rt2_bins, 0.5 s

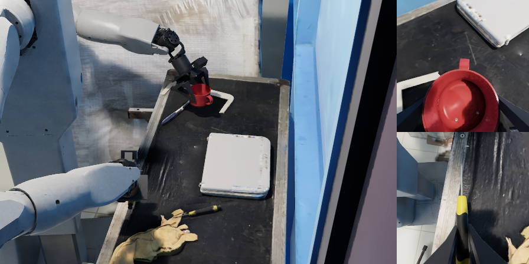R 270 -188 65, 2 56 -83, 100 -6 -1, 14. L 493 266 81, 50 -52 -70, -72 -70 1, 74. Camera 384 -1293 1139, 5 79 -62, 100 -7 0

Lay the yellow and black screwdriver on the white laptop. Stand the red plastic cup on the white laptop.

0 173 140 132 128 130 103 255 149 82 133 127 128 121 80
